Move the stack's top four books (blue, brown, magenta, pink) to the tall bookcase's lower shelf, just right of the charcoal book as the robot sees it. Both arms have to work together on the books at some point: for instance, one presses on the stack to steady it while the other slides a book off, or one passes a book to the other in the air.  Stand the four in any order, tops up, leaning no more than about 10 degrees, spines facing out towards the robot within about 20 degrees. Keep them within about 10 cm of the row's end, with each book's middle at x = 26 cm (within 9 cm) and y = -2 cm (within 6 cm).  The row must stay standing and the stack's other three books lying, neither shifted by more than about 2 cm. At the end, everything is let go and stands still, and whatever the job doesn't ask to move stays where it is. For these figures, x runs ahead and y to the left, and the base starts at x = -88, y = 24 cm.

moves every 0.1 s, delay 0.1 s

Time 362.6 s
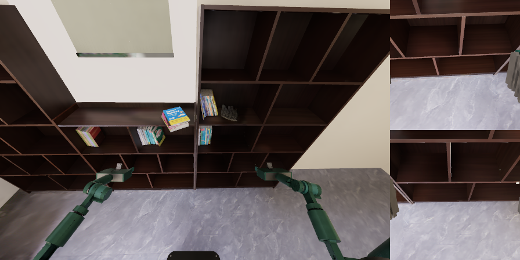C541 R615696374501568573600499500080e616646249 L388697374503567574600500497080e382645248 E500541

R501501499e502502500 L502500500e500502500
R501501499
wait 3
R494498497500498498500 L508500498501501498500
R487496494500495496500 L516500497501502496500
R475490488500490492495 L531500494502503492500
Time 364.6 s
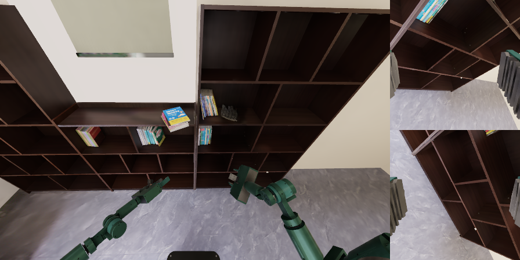C541 R548668343492575565533440573069e595644248 L462684345560523577561424476067e385643228 E500541

R445476475500479483495e469493527 L535480453495494470495
R452479478499482485500e475492532 L526482452494492470494
R459481483500484487500 L518485452492490472495
R471486488500489491500 L510489457492490476500
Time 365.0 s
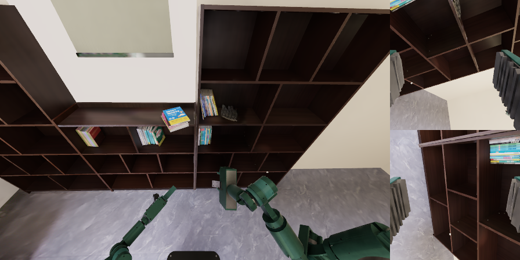C541 R528659333492578562498437578064e584641257 L474676325556504583524404489060e388640218 E500541

R481491492500493494500 L505492463492490479500
R491496497500496497500e502497522 L502496475494492486500
R497499499e509499524 L501498484496495491500
L500499492498498495500e498500499
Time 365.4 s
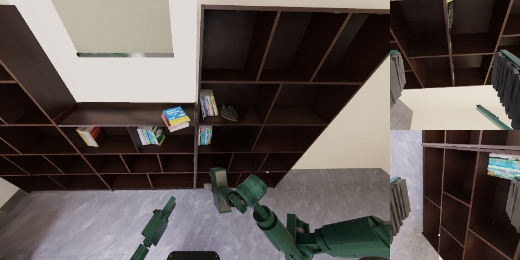C541 R523657331492578562489438578064e580639263 L475673314547500589502400499060e392637210 E500541

L500500497e496502503
hold
hold
B505501500
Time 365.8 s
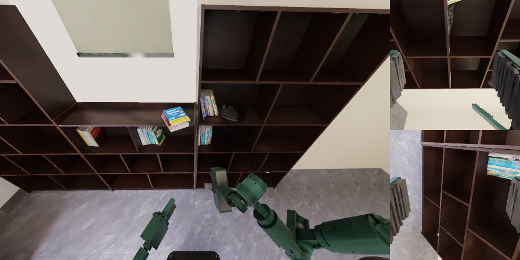C541 R523657331492578562489438578064e581639265 L475673313546501589501400500060e391637210 E500541

B510503500
B514504500
B517505500
B518506500
B518506500
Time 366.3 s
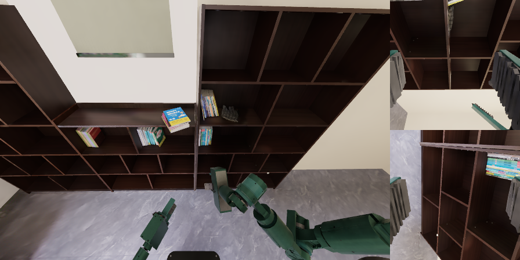C541 R526656333491578562489438578064e584639267 L478673315546501589501400500060e395636212 E500541

B519506500
B519506500
B519506500
B519506500
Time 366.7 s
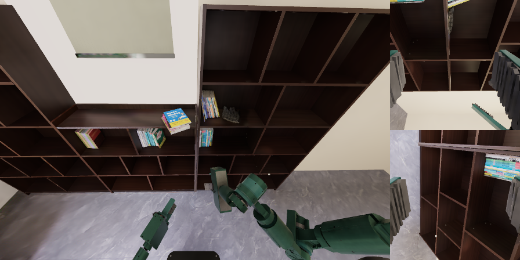C541 R527652332492578562489438578064e584634266 L479668314547501588501400500060e395631211 E500541

B518506500
B518506500
B518506500
B518506500
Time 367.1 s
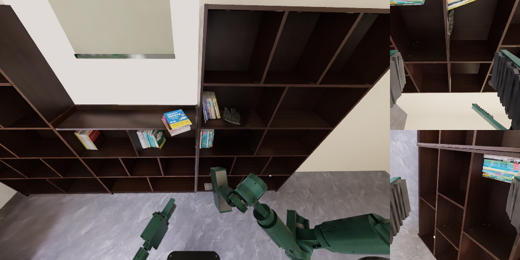C542 R524653332491578562489438577064e582636266 L476670313546501589501400500060e393633210 E500541

B519506500
B519506500
B519506500
B518506500
